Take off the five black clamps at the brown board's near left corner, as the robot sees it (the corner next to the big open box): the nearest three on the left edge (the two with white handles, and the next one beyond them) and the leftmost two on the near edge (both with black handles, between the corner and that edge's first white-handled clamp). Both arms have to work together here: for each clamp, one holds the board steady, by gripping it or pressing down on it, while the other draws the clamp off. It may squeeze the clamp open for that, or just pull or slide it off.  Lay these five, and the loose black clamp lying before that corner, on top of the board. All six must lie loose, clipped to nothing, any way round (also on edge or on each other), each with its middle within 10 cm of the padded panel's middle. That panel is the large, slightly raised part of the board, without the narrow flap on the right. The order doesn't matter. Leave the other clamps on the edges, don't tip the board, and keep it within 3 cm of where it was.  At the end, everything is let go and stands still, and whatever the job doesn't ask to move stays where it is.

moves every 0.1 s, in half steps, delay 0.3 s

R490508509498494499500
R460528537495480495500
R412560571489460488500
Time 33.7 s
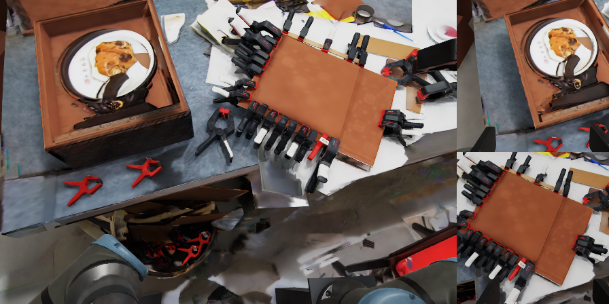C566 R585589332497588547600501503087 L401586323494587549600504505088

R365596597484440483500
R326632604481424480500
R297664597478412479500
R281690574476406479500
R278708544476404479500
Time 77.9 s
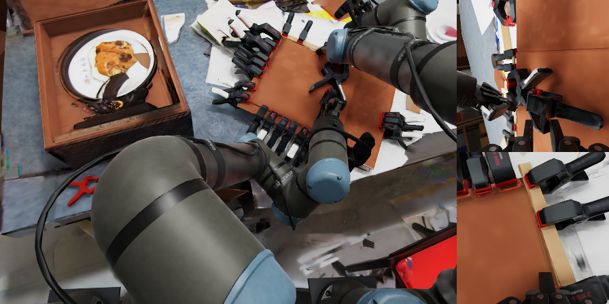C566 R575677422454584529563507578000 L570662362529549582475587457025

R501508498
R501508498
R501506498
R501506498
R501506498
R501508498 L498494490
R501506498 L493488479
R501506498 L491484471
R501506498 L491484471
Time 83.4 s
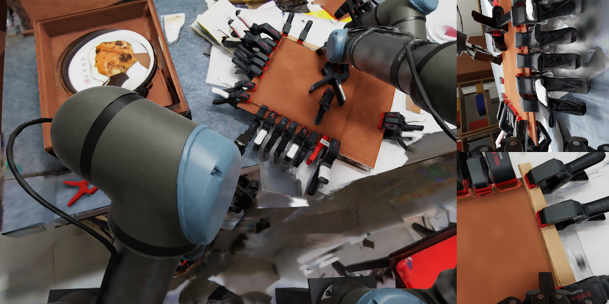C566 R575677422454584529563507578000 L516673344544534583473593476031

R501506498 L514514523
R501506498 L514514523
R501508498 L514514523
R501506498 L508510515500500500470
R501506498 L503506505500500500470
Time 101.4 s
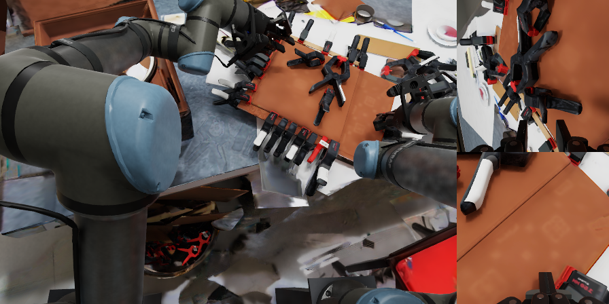C566 R612678363497586552592482534000 L545654405578561513439579497030

R502506500
R502506500
R502506500
hold
R500504500
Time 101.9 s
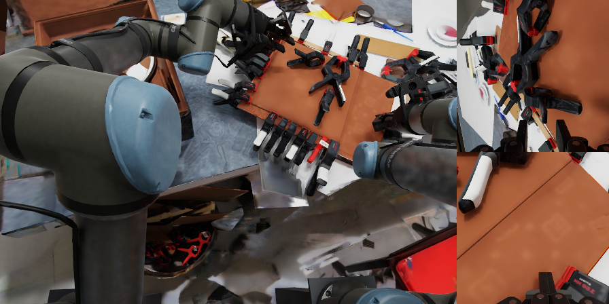C566 R612679363497586552592482534000 L545654405578561513439579497030

R500504500
R500506500
R500506500
R500506500
R500506500
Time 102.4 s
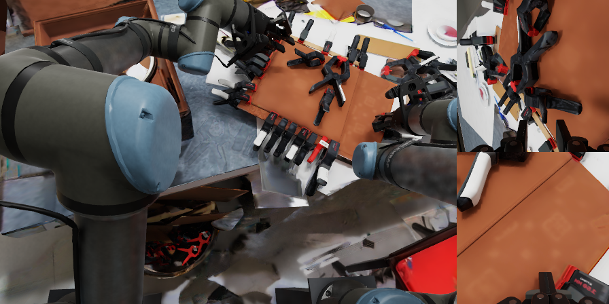C566 R613680363497586552592482534000 L545654405578561513439579497030

R502506500
R502506500
R500506500
R500506500
R500506500
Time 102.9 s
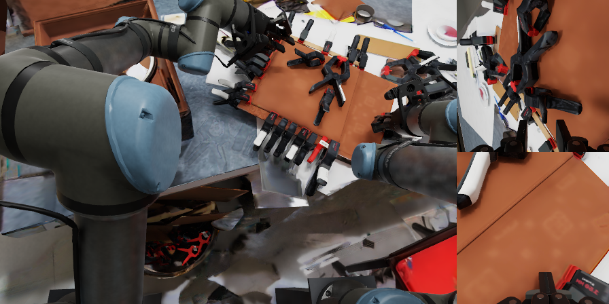C566 R613681363497586552592482534000 L545654405578561513439579497030

R500504500
R500504500
R500506500
R500506500
R500506500
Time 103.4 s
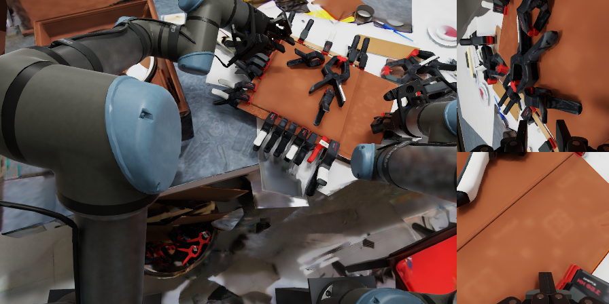C566 R613682363497586552592482534000 L545654405578561513439579497030

R500500500
hold
R500498500
hold
R500500500
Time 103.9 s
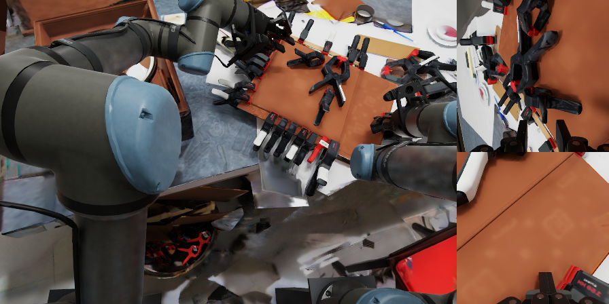C566 R613683364497585552592482534000 L545654405578561513439579497030

hold
R500502500
hold
R500504500
R500504500
R500506498
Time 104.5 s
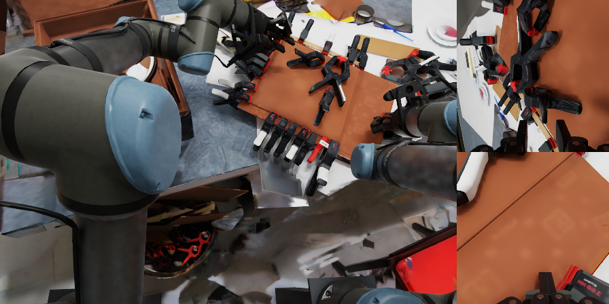C566 R613683364497585552592482534000 L545654405578561513439579497030

R500506498
R500506498
R499506496
R499506496
R499506496
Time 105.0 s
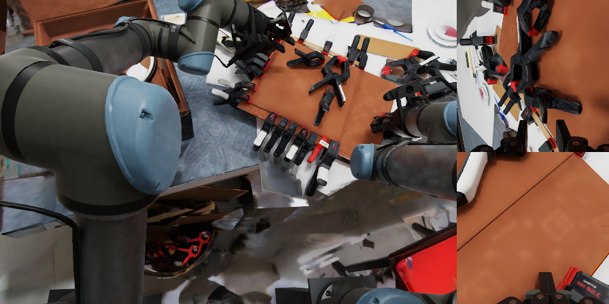C566 R613683364497585552592482534000 L545654405578561513439579497030

R499506496
R499506496
R499506496
R499506496
R499506496 L500504502497498503500
R499506496 L497516505484490510500
R499506496 L491532506468478520500
R499506496 L483544504454466530500
R499506496 L474552496447456538500
R499506496 L466552486444450542500
R499506496 L455548476446448548500
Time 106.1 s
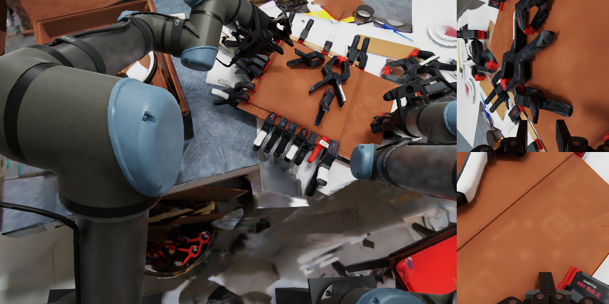C566 R613683364497585552592482534000 L544657406572569511434572482030

R499506496 L447536470451448551500
R499506496 L444524464459452549500
R499506496 L448512463468458545500
R499506496 L457504469478468536500
R499506496 L472500480487480524500
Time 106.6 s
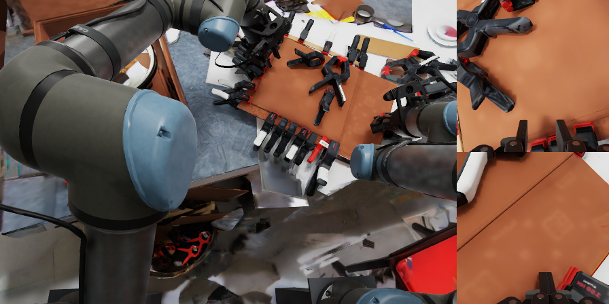C566 R613683364497585552592482534000 L535667401540592500433529432030

R499506496 L485504491494492510500
R499506496 L496502499
R499506496
R499506496
R499506496 L500504500
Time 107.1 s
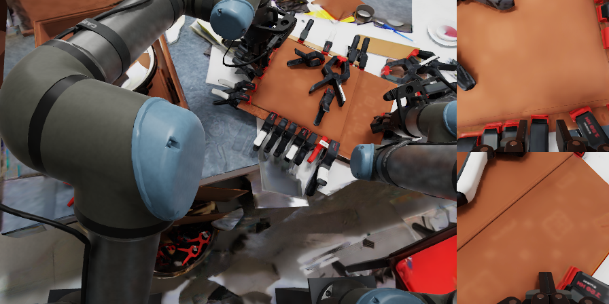C566 R613683364497585552592482534000 L528667396520598493443506418030

R499506496 L500504500
R499506496
R499506496
R499506496
R499506496
R499506496 L500510498500502500500
R499506496 L501522496500506500500
R499506496 L503530495
R499506496 L505532495
R499506496 L507532494
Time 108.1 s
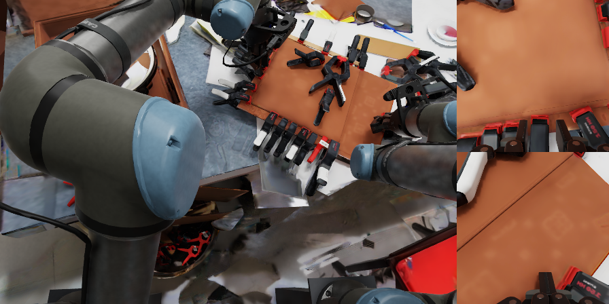C566 R613683364497585552592482534000 L528668396520598492443505418030

R499506496 L509532494
R499506496 L507520496500500500470
R499506496 L503510497500500500470
R499506496 L500502500500500500472
R499506496 L499504496499500502480
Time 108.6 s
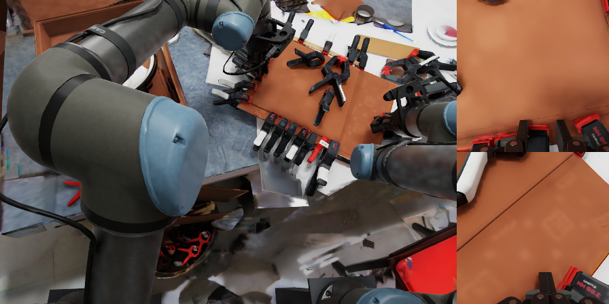C566 R613683364497585552592482534000 L529675395520598492441505419030

R499506496 L499504496499500502480
R499506496 L499504496499500502480
R499506496 L499504496
R499506496 L499504496
R499506496 L499504496
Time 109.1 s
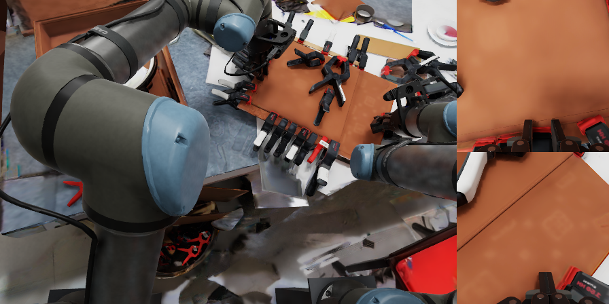C566 R613683364497585552592482534000 L529675396520598492441506419021

R499506496 L499504496
R499506496 L499498496506500509490
R499506496 L499492496510500516490
R499506496 L498488499513500519490
R499506496 L498484500510502516490
R499506496 L499486502508502508490
R499506496 L497488503
R499506496 L495490505
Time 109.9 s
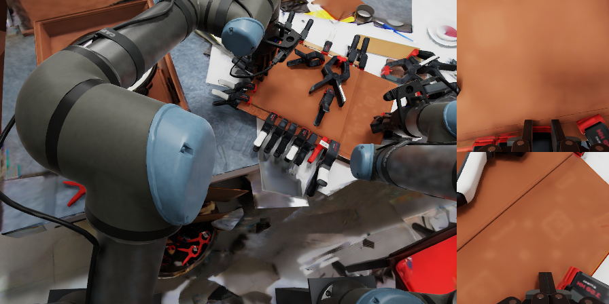C566 R613683364497585553592482534000 L529675395511599497441504420021

R499506496 L493490506
R500510498 L493492506
R500510498 L493490506
R500508498 L493490504
R500506498 L493490506
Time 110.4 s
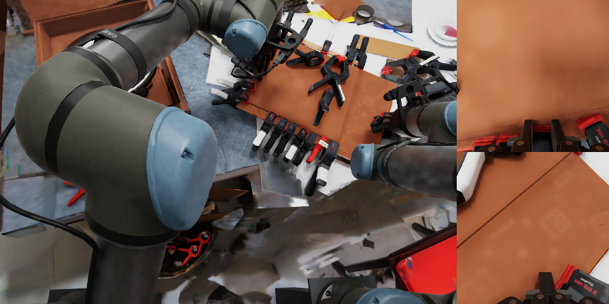C566 R613683364497585552592482534000 L528674395509600499440505420021

R501508498 L493492504
R501506498 L491492506
R504508499 L491492506
R503506497 L491492506
R503506497 L491492506
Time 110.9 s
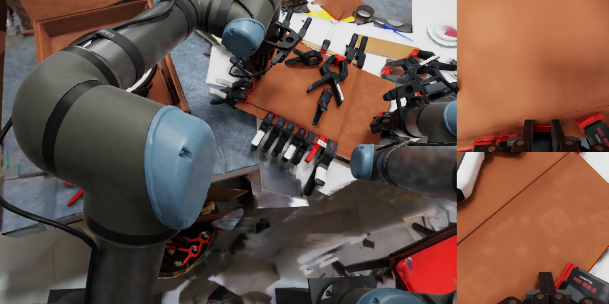C566 R612683364497585552592483534000 L527674396509600499440505420021

R503506497 L491490506
R503506497 L491490506
R503506495 L491490506
R503506495 L491492506
R503506495 L491492506
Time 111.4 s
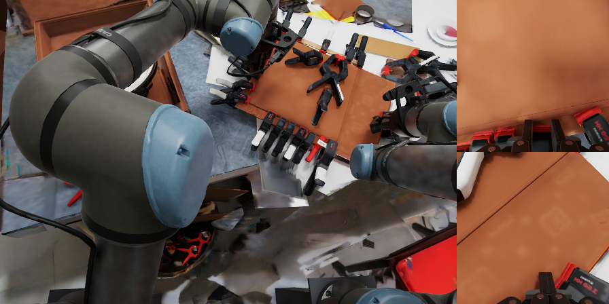C566 R612683364497585552592482534000 L526674396509600499440505420021

R503506495 L491492504
R503506495 L491492504
R503506495 L491492504
R503506495 L491492506
R503506495 L491492506
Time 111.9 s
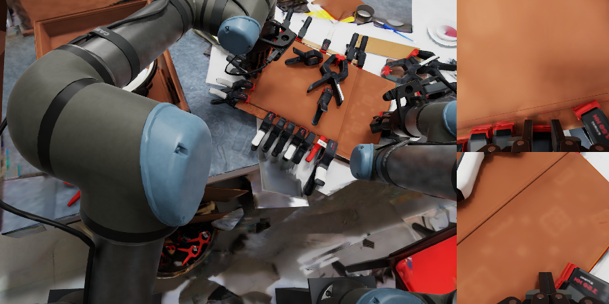C566 R612683364497585553592482534000 L524674397509600499440505420021

R503506495 L491492506
R503506495 L489492507
R503506495 L489492507
R503506495 L491492506
R503506495 L493490504
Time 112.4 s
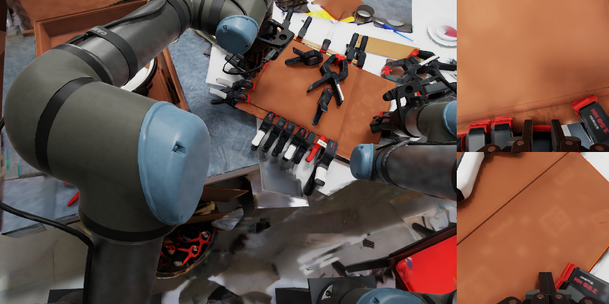C566 R612683364497585553592482534000 L523674398509600499440505420021

R503506495 L493490504
R501506496 L493492504
R501506498 L489494505
R501506498 L485492508
R501506496 L483482506
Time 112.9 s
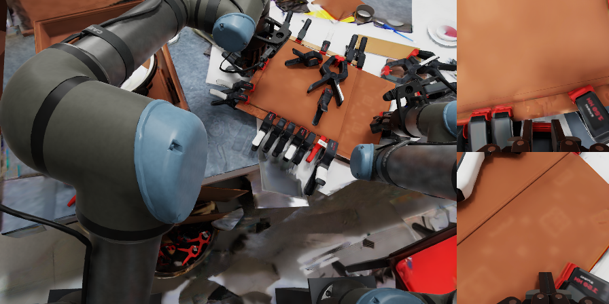C566 R613683364497585552592482534000 L521673398509600500440505420021

R501506496 L485474506
R501506496 L489430505
R501506496 L497392503
R501506496 L522376499506492509490
R501506496 L546390495511484518490
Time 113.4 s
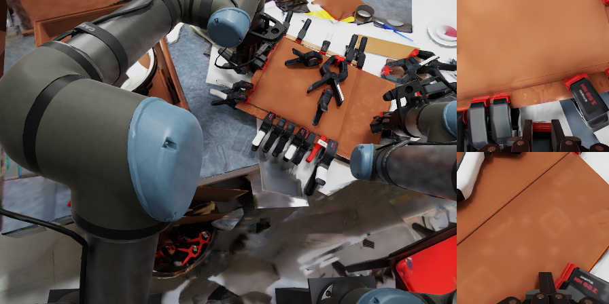C566 R613683364497585553592482534000 L518670400509600500440505420021

R501506496 L540436494510486516490
R501506496 L516474496504494507490
R501506496
R501506496
R501506496
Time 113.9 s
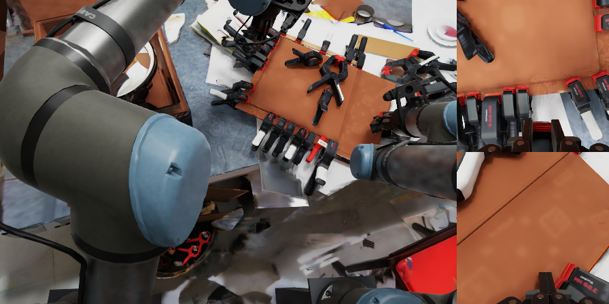C566 R613683364497585553592482534000 L523649399500600505446504416021

R501506496
R501506496
R501506496
R501506496 L517504502500498502490
R501506496 L560518502502492508490
R501506496 L616542496506486517490
R501506496 L657560484510482522490
R501506496 L668568469514480523490
R501506496 L650562463515482521490
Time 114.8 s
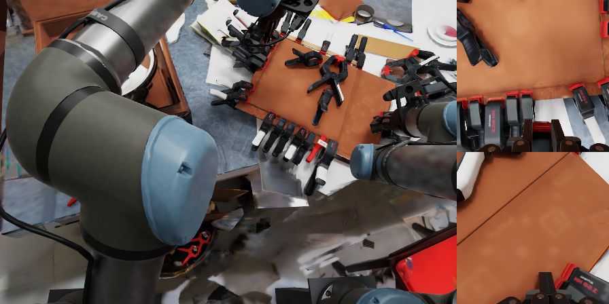C566 R613683364497585553592482534000 L529650400497600506448504414021

R501506496 L603548467512488514490
R501506496 L547524482506496507490
R501506496 L511510493
R501506496 L500504500
R501506496 L502504500
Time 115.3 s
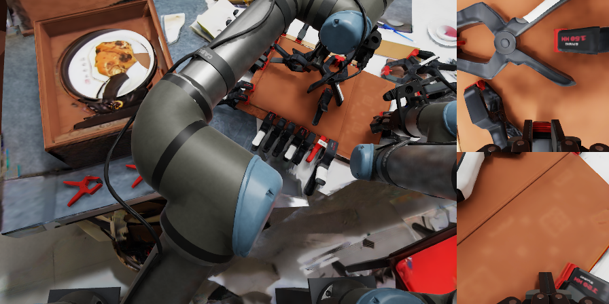C566 R613683364497585553592482534000 L560662394482597514459506409021

R501506496 L502504500
R501506496 L501504498
R501506496 L500504498
R501506496
R501506496
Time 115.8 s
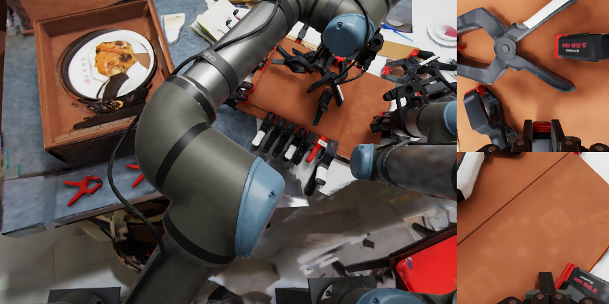C566 R613683364497585553592482534000 L561662394481597515459506409021

R501506496
R501506496
R501506496 L500510502
R501506496 L501520504
R501506496 L501528506
R501506496 L501532504
R501506496 L500532502
